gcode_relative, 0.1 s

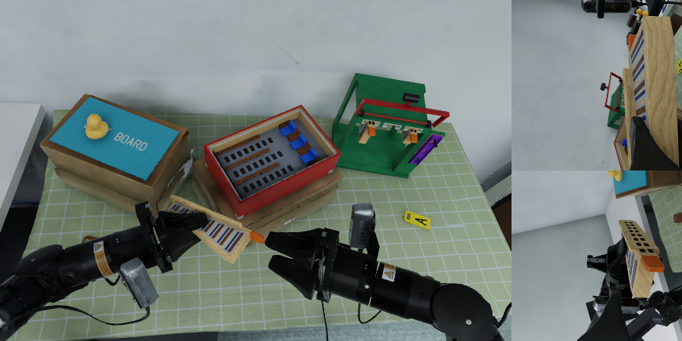R 155 -70 375, 35 89 -27, -29 -17 -94, 50. L 206 43 331, 35 -94 3, -31 -15 -94, 18. Camera 5 2 849, 51 -7 -86, 1 -100 9

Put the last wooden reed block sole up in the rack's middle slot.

T1 G91 G1 X1.9 Y6.3 Z-3.3 A1.0 B0.4 C1.7 S50.4
T2 G91 G1 X0.4 Y0.0 Z1.7 A-0.1 B-0.3 C0.1 S3.4
